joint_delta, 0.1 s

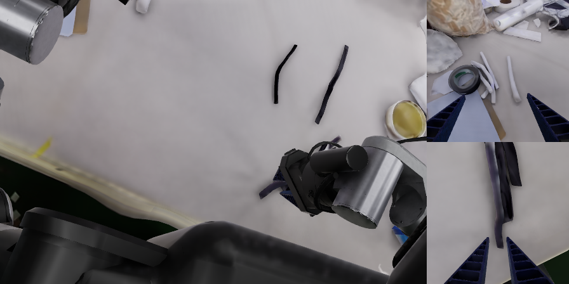R joints -39 -47 58 -127 -47 95 31, 220 -144 41, 5 -5 -100, -69 -72 0, 30. L joints -3 28 24 -126 46 73 102, 443 320 215, 80 -21 -56, -25 -97 -1, 103. Camera 78 246 848, 21 -26 -94, 29 -90 32

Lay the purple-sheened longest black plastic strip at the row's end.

R487492514499494490510499
